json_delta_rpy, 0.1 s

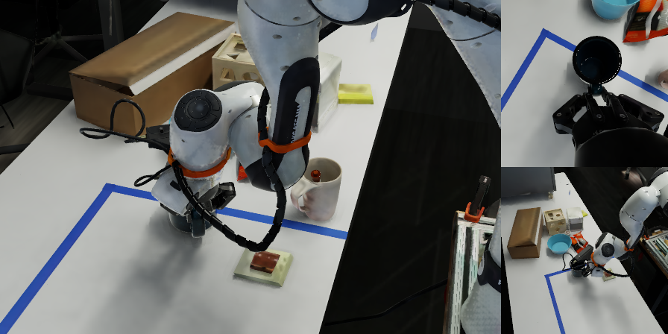R 544 -159 67, 17 -35 -92, -89 -46 1, 26. Camera 170 766 920, 23 -77 -60, -96 -28 0

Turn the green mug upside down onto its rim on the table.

{"arm": {"position": {"x": 2.4, "y": -1.2, "z": 3.1}, "rotation": {"roll": 1.5, "pitch": 0.4, "yaw": -1.0}, "grip": 0.00}}
